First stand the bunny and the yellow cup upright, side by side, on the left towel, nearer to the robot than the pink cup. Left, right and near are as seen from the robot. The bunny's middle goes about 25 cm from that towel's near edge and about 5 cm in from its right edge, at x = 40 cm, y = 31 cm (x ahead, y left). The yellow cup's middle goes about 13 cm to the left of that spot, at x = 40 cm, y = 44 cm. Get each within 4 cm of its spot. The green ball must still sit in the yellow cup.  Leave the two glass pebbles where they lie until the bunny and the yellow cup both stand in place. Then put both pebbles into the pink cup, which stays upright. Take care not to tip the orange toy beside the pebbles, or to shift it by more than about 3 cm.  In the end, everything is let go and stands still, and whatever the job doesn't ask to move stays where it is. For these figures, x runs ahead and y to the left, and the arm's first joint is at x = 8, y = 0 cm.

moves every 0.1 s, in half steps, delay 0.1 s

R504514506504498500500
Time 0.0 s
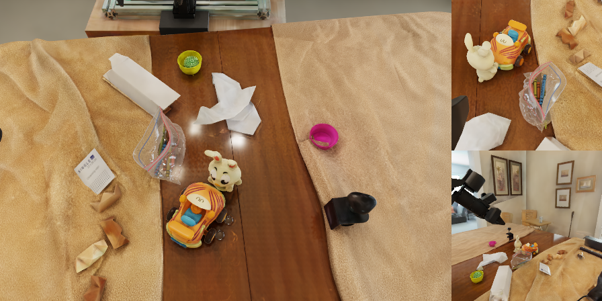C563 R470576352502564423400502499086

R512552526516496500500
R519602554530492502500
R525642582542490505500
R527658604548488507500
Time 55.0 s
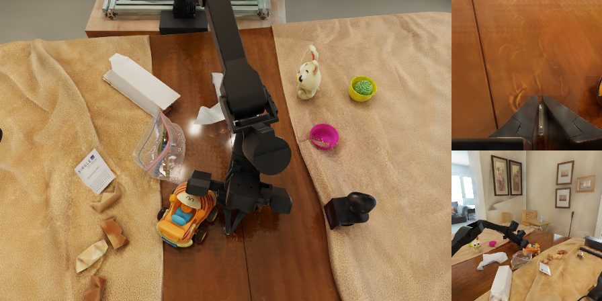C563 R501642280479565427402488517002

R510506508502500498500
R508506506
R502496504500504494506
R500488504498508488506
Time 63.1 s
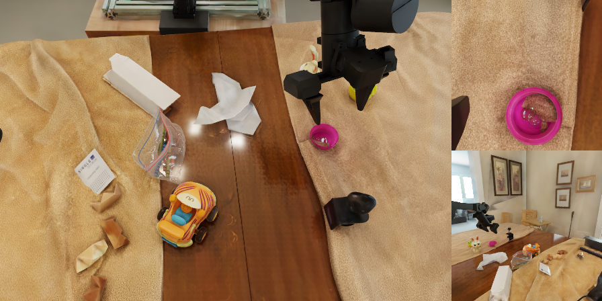C563 R552616328519584449406501466085

hold
hold
hold
hold
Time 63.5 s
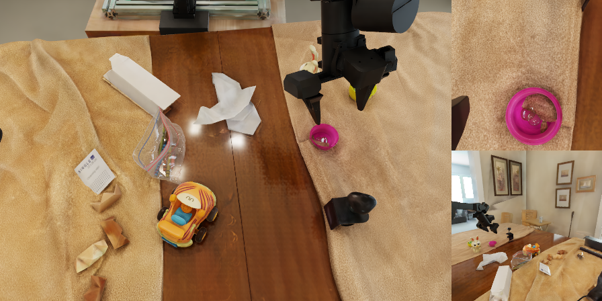C563 R552616328519584449406501466085

hold
hold
hold
hold
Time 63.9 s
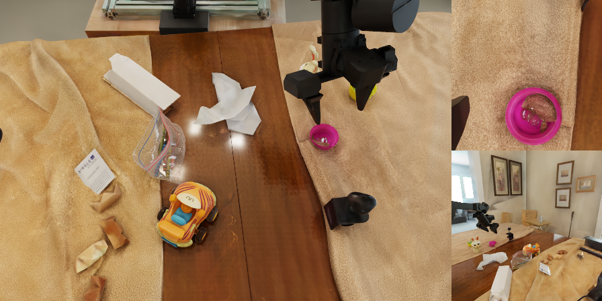C563 R552616328519584449406501466085

hold
hold
hold
hold
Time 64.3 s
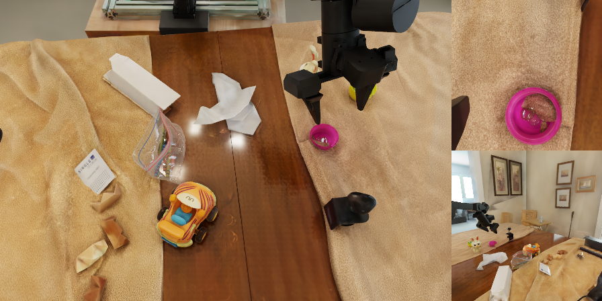C563 R552616328519584449406501466085

hold
hold
hold
hold
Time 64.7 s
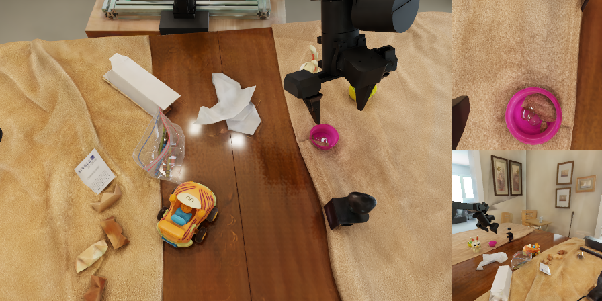C563 R552616328519584449406501466085

done
